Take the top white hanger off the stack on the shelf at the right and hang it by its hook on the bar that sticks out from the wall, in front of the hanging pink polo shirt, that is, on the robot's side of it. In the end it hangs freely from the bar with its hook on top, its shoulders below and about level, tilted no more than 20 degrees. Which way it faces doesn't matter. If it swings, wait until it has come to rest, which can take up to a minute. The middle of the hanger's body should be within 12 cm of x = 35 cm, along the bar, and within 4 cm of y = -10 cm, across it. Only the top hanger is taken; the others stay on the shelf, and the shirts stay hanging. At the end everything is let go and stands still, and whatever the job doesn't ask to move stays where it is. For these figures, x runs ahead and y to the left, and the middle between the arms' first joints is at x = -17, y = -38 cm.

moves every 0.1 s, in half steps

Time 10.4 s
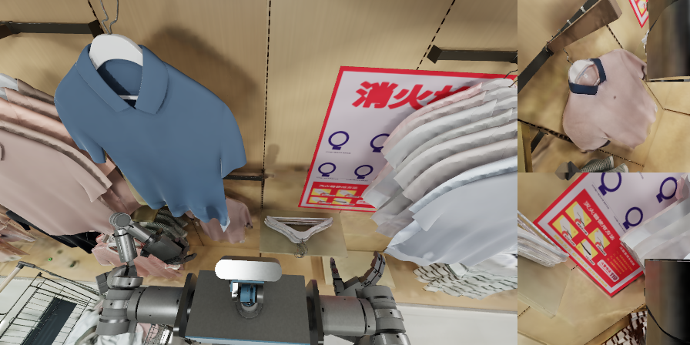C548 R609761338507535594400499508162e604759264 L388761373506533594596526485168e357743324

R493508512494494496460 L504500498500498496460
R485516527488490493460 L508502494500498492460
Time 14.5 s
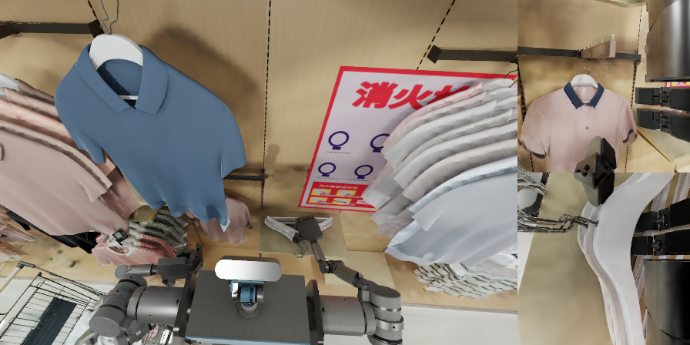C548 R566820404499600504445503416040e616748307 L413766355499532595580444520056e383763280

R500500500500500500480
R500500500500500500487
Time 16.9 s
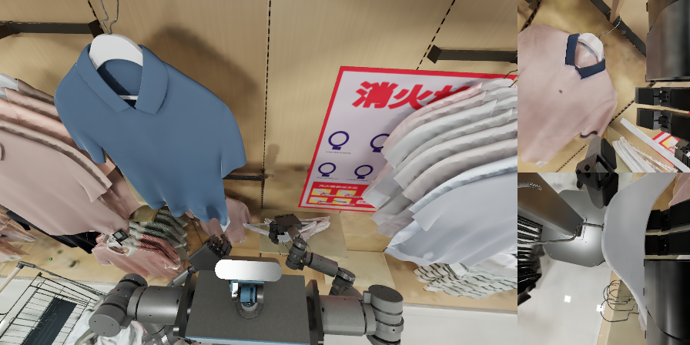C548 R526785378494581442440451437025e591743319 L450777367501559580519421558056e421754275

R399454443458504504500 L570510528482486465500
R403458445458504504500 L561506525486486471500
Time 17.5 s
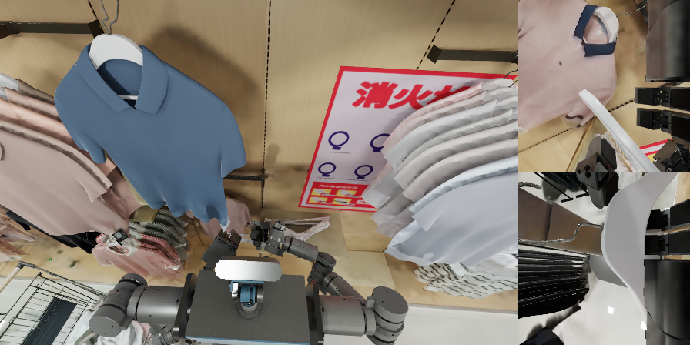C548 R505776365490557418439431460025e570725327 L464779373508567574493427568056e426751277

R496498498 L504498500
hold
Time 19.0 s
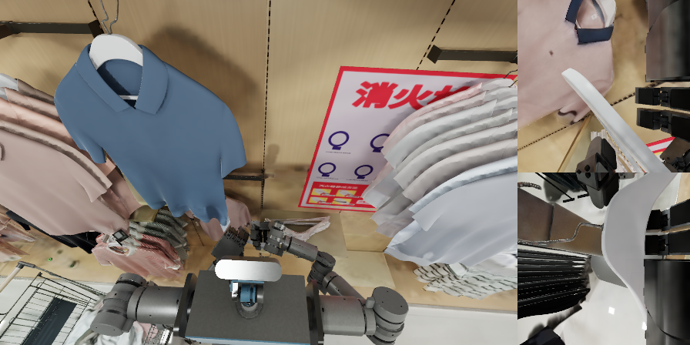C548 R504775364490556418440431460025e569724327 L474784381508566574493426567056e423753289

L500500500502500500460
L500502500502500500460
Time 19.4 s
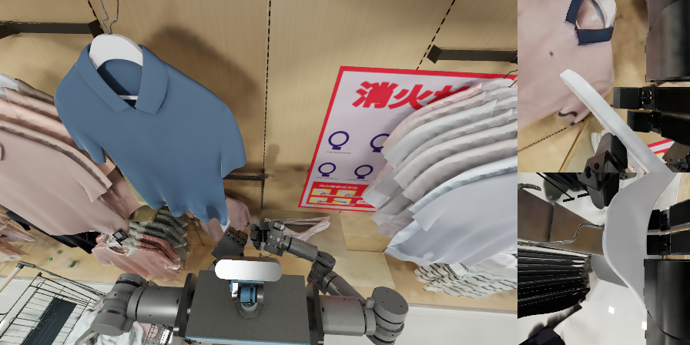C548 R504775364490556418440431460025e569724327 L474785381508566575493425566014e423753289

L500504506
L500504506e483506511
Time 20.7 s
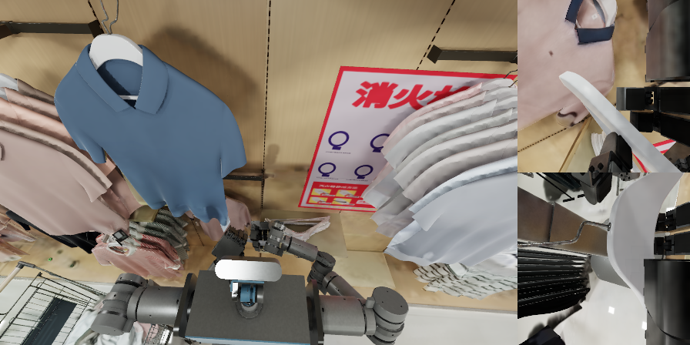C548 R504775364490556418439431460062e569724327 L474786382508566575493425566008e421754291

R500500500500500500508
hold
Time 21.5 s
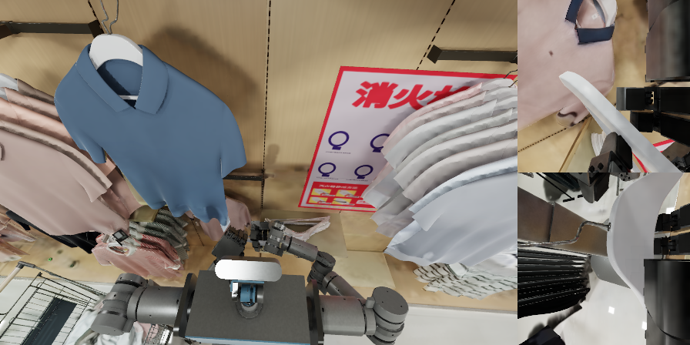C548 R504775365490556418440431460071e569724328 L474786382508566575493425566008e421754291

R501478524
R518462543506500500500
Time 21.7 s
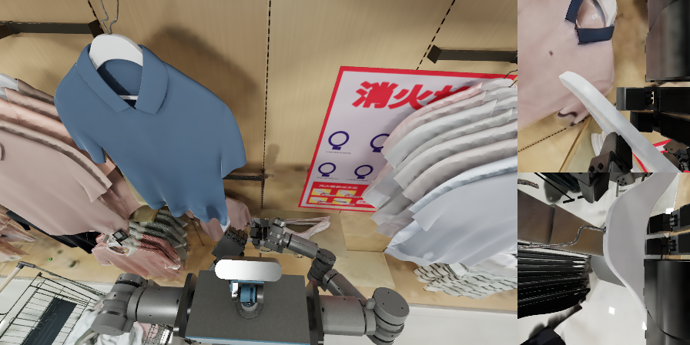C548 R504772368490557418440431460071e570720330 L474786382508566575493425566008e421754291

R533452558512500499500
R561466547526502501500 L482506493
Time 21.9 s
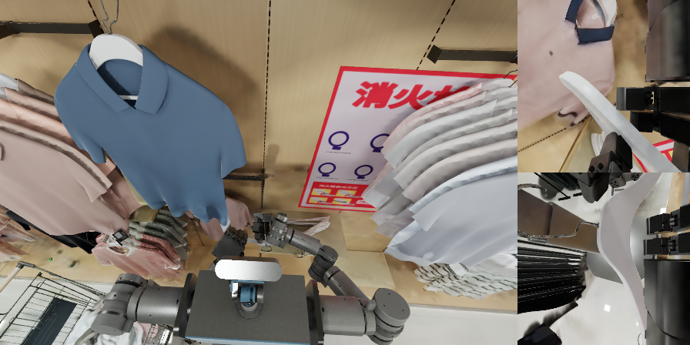C548 R509767374490562423440434455071e574720332 L473786382508566575493425566008e420755291

R584482532536502500500 L463510486
R569494518528500501500 L427514478490498499500e465516444
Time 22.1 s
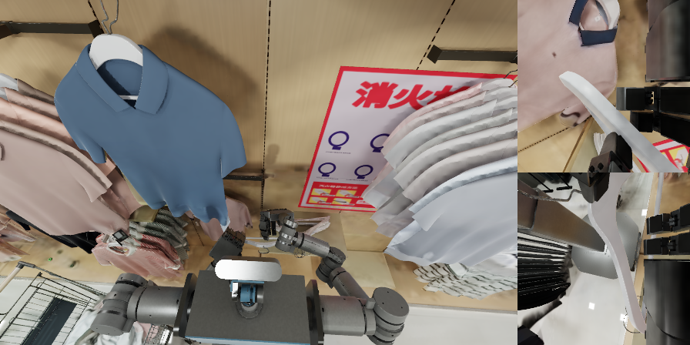C548 R518765377490572431439441447071e582725332 L468787380509567574493427567008e418756288

R544498508516500501500 L396516473480494497500e458514416
R522500505508500500500 L386512466474492499500
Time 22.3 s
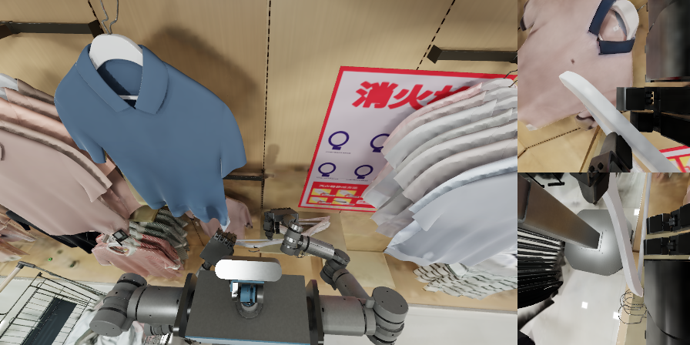C548 R521765378490575435440443444071e586728331 L456789377508573568490433574008e414757278

R504500500 L378510466470490500500
L374512464468490498500
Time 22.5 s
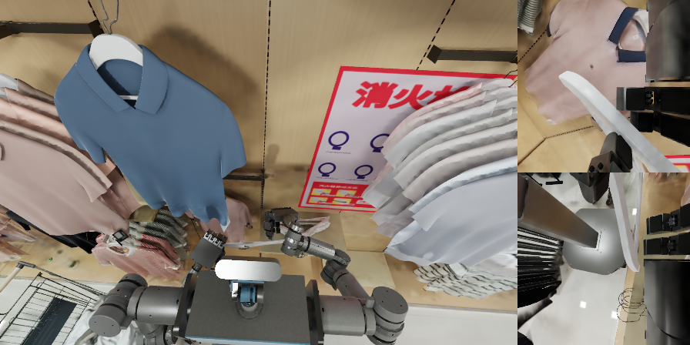C548 R521765378490576436439444443071e587728331 L443789374507581559487443581008e410757269

L374510468468490498500
L374508470468490500500
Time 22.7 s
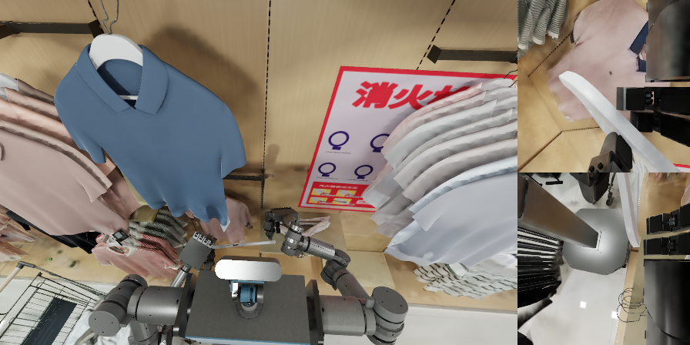C548 R521765378490576436439444443071e587728331 L430790370506588548483454587008e406756263

L374508468468490500500
L378490472470490500500
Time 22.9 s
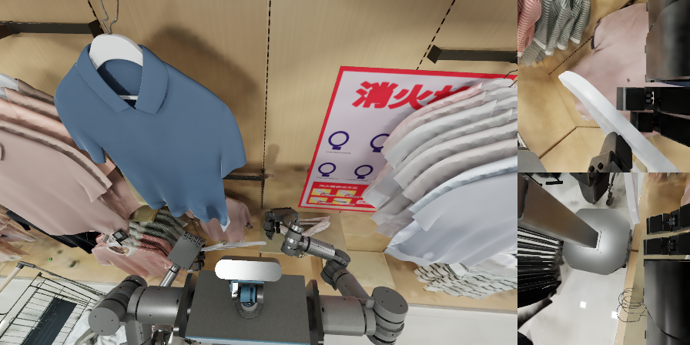C548 R521765378490576436439444443071e587728331 L416790367506593537479465591008e400755258

L379474476470492500500
L385460482472492499500
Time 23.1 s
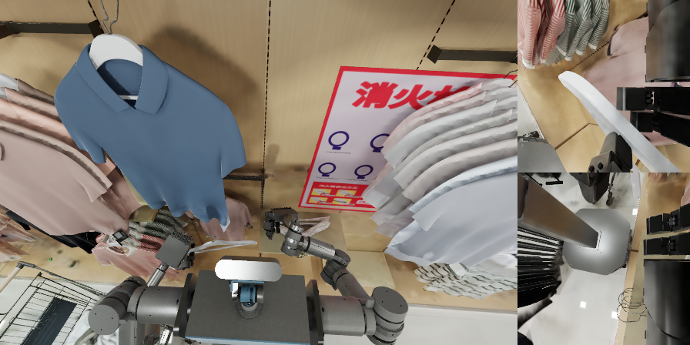C548 R521765378490576436439444443071e587728331 L403786365507596526475477594008e392755254

L393452484476494501500e419492478
Re492506494 L421464488482496501500e435492489
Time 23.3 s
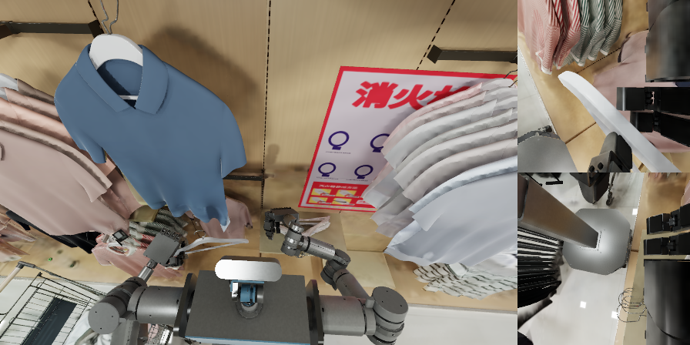C548 R522765378490576436440444443071e587728331 L392781364507598518473485595008e384754252

Re492508494 L448476495488496503500
L476490497
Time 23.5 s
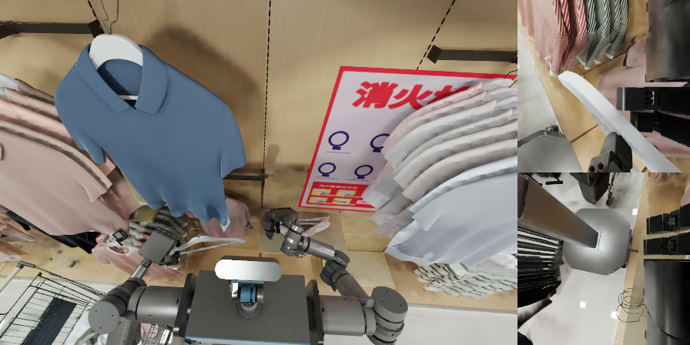C548 R521765378490576436440444443071e586729331 L388779363506599514472488595008e380753251

L494498500
hold
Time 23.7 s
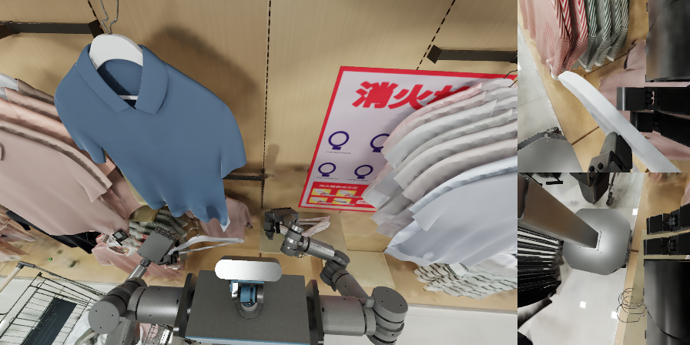C548 R521765378490576436440444443071e586729331 L388779363505599514472488595008e379753251

hold
L501500510500498500500
L503500520502496500500
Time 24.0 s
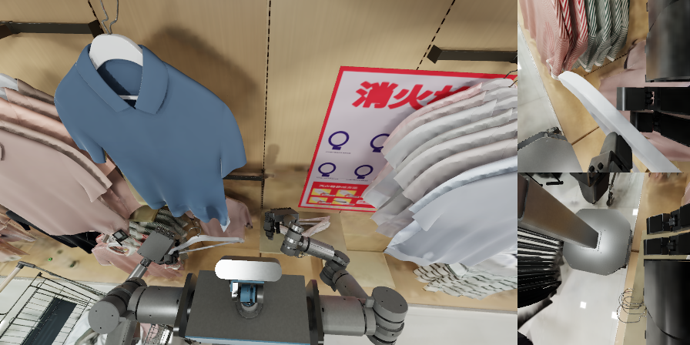C548 R521765378490576435440444444071e586729331 L388779364505599514471488595008e380754252

L506500538502492500500
L507502552500490498500
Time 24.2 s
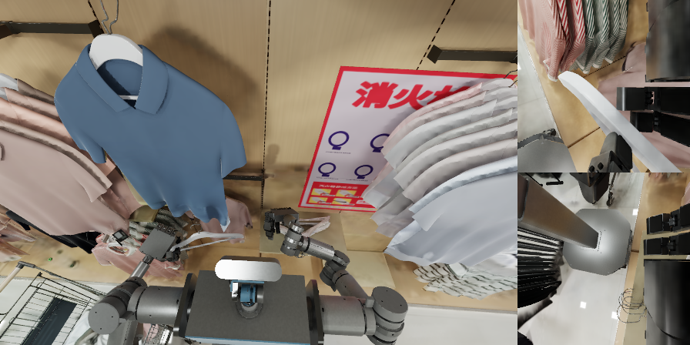C548 R521765378490576435440444443071e586729331 L389779369505599515468487594008e381755255

L507500560500492500500
L507496564502492500500
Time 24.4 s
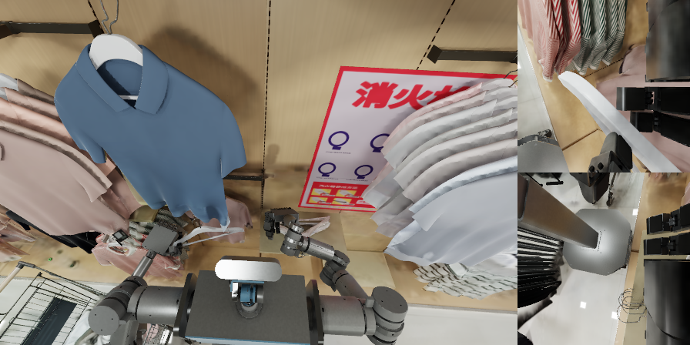C548 R521765378490576435440444443071e586729331 L389779376504599515465487593008e382757259

L505498564502492500500
L505498564500492500500
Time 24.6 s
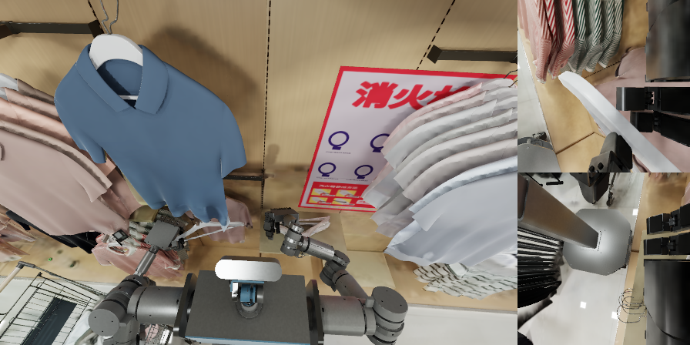C548 R521765378490576435440444444071e586729331 L390779382504599516462487592008e382759264

L503502550500494500500
L502504538502496500500
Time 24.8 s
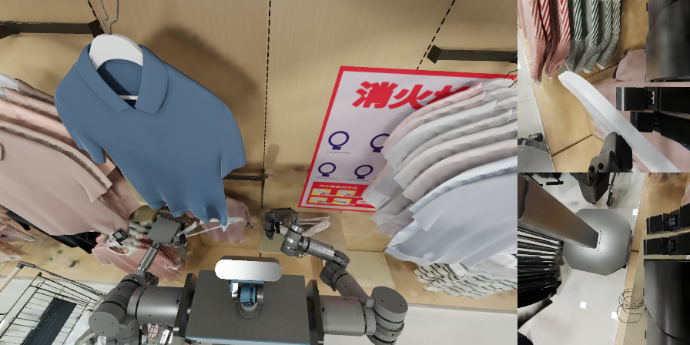C548 R521765378490576435440444444071e586729331 L390780387503599516460487591008e383760268

L503514520
L500518506
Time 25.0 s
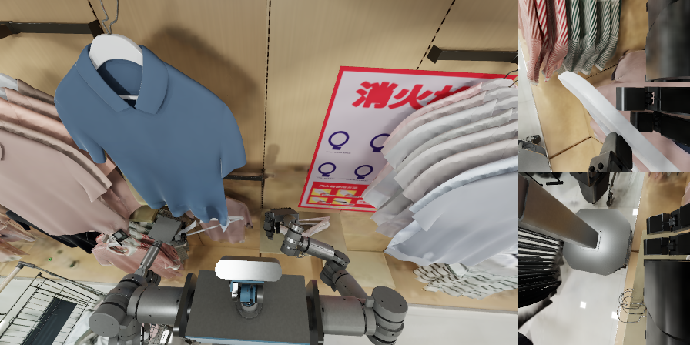C548 R521765378490576435440444444071e586729331 L390782389503599516460486591008e384761270

L500518502
L500518502
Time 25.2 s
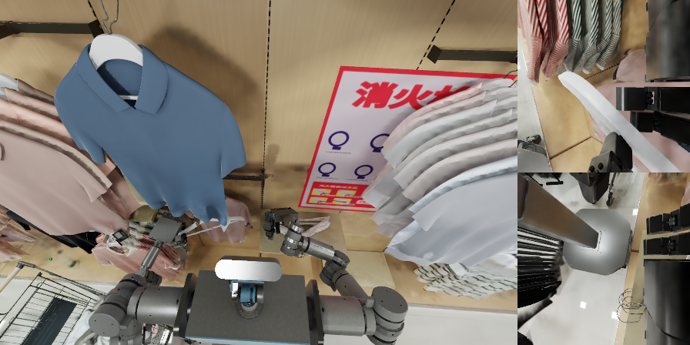C548 R521765378490576435440444444071e586729331 L390784389503599516460486591008e385761271

L500510500
hold
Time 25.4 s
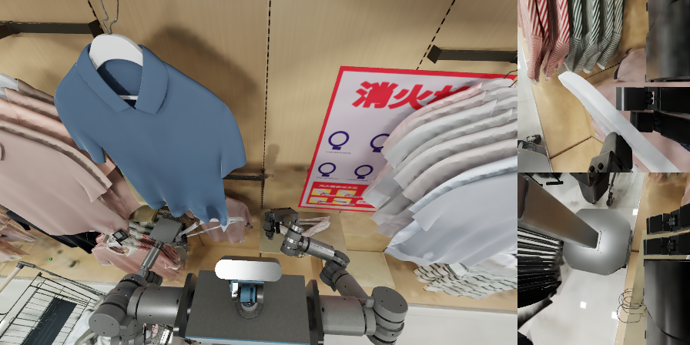C548 R521765378490576435440444444071e586729331 L390785389503599516460487591008e386761271

hold
hold
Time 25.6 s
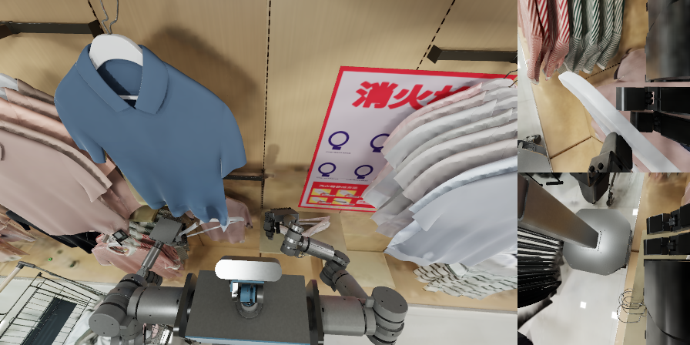C548 R521765378490576435440444444071e586729331 L390785389503599516460487591008e386761271

L500500500500500500540
L500500500500500500540
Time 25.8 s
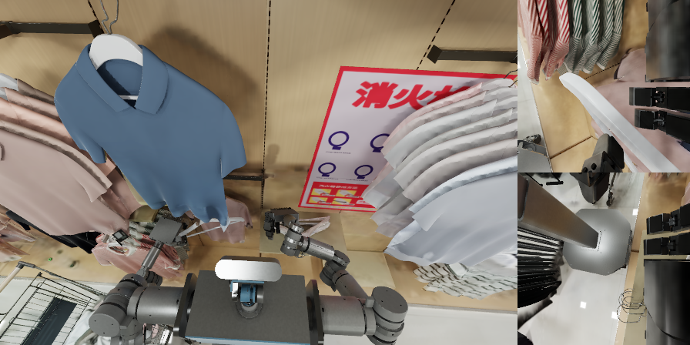C548 R521765378490576435440444444071e586729331 L390785389503599516460487591042e386761271

L500500500500500500526
L500500500500500500513
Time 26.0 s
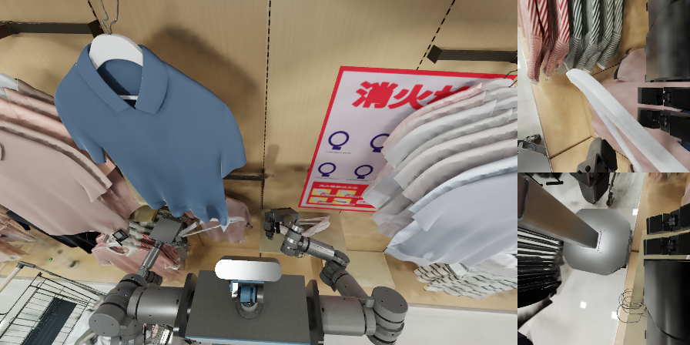C548 R521765378490576435440444444071e586729331 L390785389503599516460487591060e386761271

hold
hold
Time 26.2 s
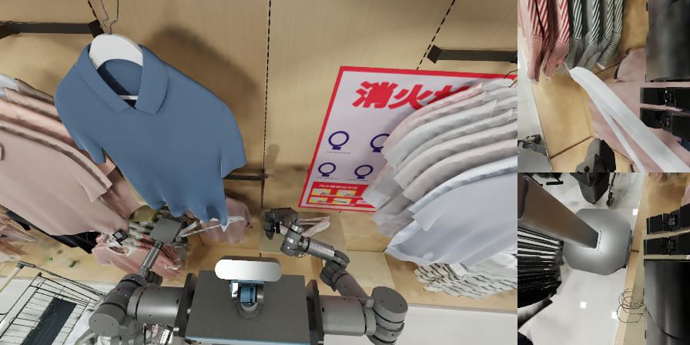C548 R521765378490576435440444444071e586729331 L390785389503599516460487591063e386761271

hold
hold
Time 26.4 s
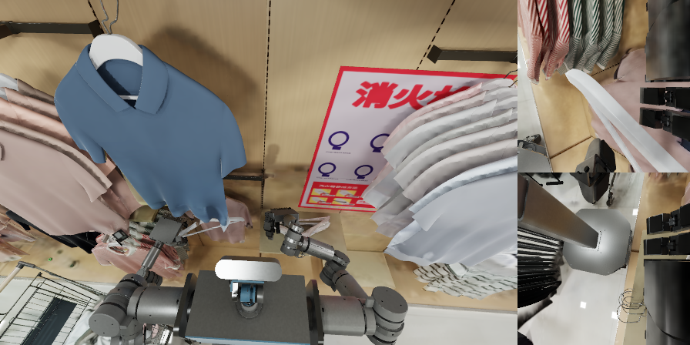C548 R521765378490576435440444444071e586729331 L390785389503599516460487591063e386761271

hold
hold
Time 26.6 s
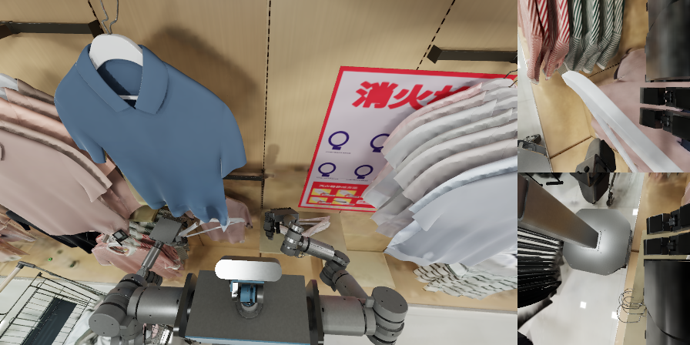C548 R521765378490576435440444444071e586729331 L390785389503599516460487591063e386761271

L500490500
L500480500
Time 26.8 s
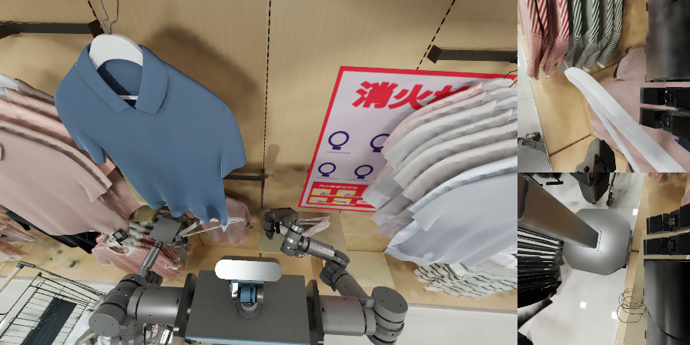C548 R521765378490576435440444444071e586729331 L391783389505599516460488591063e385761271

L498464500
L496452500
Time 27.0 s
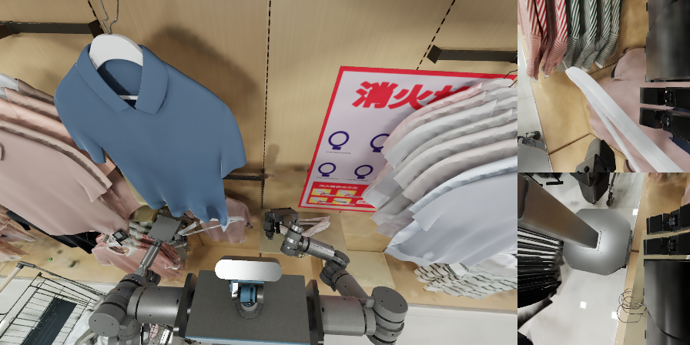C548 R521765378490576435440444444071e586729331 L391780389505599516460488591063e383761270

L492442492
L487434485
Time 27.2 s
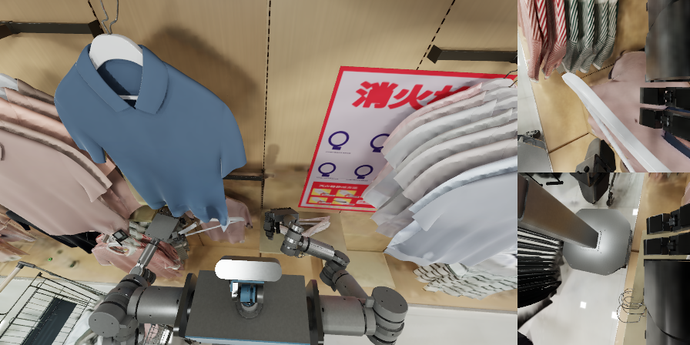C548 R521765378490576435440444444071e586729331 L389772388506599516459488591062e377760268

L476460459500506502500
L467490434500512504500
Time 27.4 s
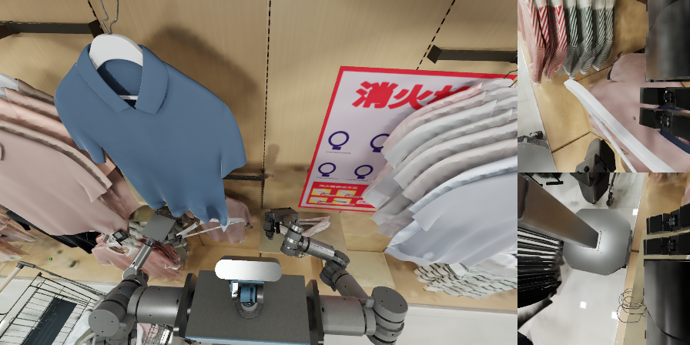C548 R521765378490576435440444444071e586729331 L387768383505599516463487592062e372758265

L470504425498516502500
L472506427498520500500
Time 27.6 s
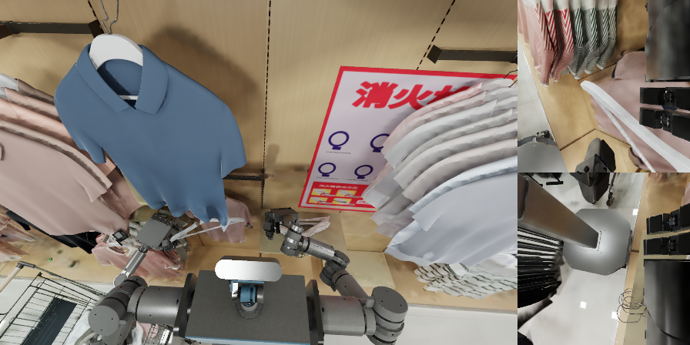C548 R521765378490576435440444444071e586729331 L384768375506599515470487594062e370755260

L483506447500516500500e491490480
L488504465500510500500e501496488
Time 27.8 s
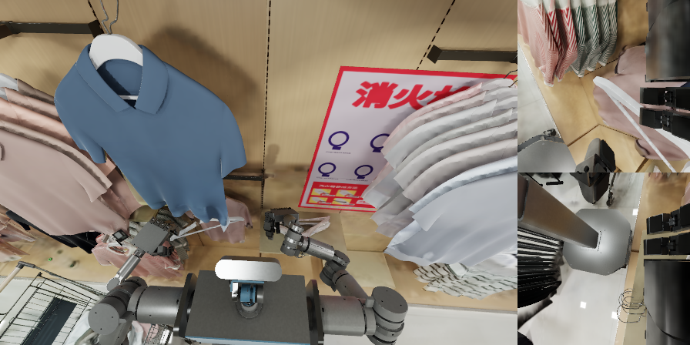C548 R521765378490576435440444444071e586729331 L383769370506599515475487596062e368754258

L493502484
hold
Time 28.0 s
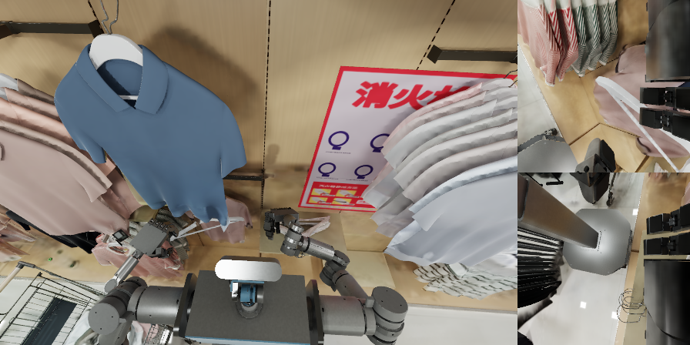C548 R521765378490576435440444444071e586729331 L382769368507599515476487596062e369754257

hold
hold
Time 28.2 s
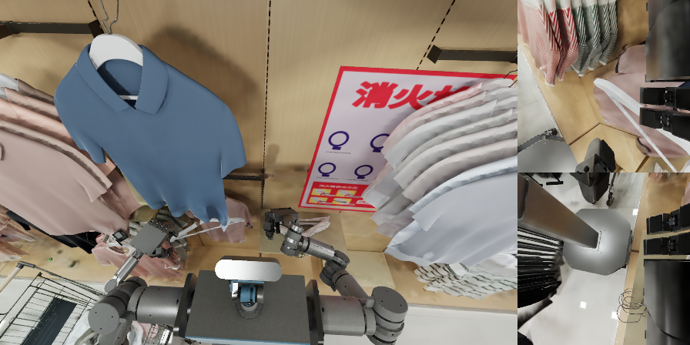C548 R521765378490576435440444444071e586729331 L382769368507599515476487596062e369754257

hold
hold
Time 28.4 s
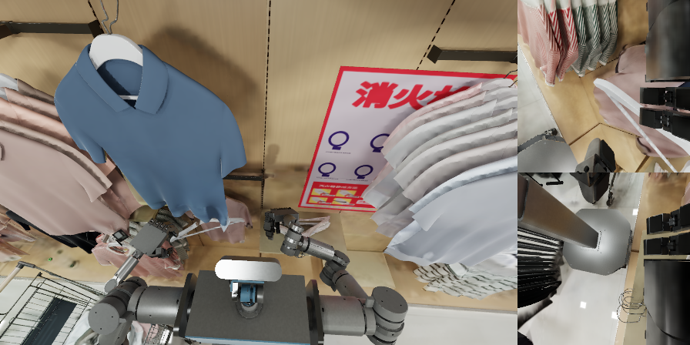C548 R521765378490576435440444444071e586729331 L382769368507599515476487596062e369754257

hold
hold
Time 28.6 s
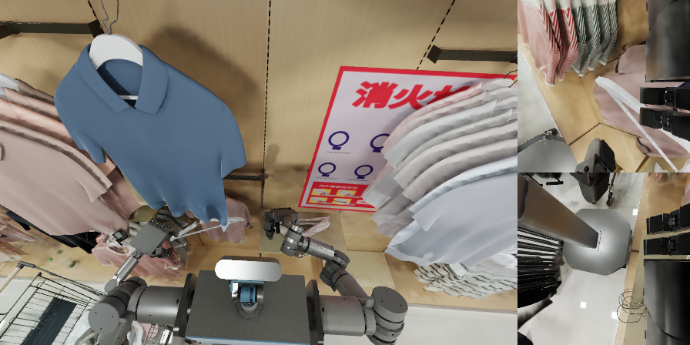C548 R521765378490576435440444444071e586729331 L382769368507599515476487596062e369754257

hold
hold
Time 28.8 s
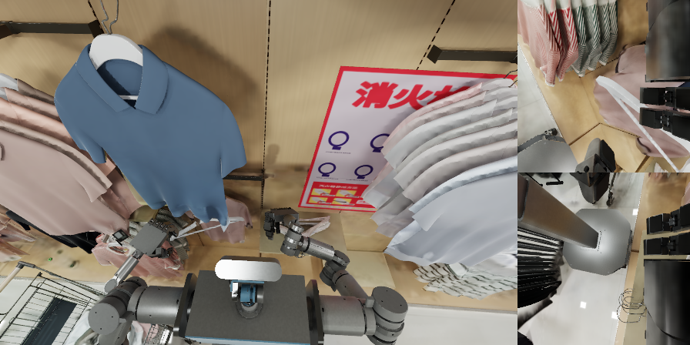C548 R521765378490576435440444444071e586729331 L382769368507599515476487596062e369754257

hold
hold
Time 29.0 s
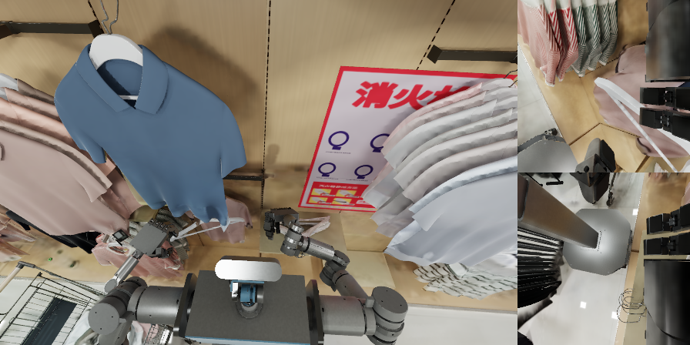C548 R521765378490576435440444444071e586729331 L382769368507599515476487596062e369754257

hold
hold
